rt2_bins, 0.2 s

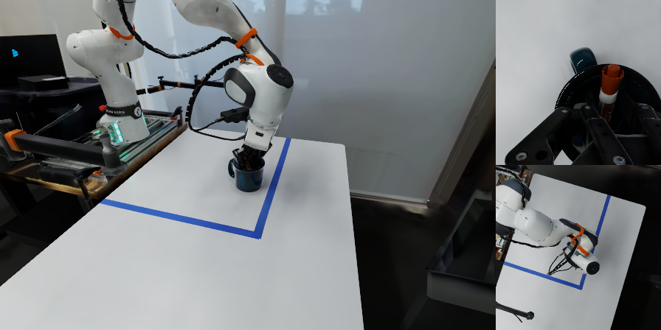R 521 -87 76, -31 26 -91, 64 77 0, 34. Camera 727 -770 517, -24 81 -53, 96 28 0

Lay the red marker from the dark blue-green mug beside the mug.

0 128 128 129 128 128 128 255
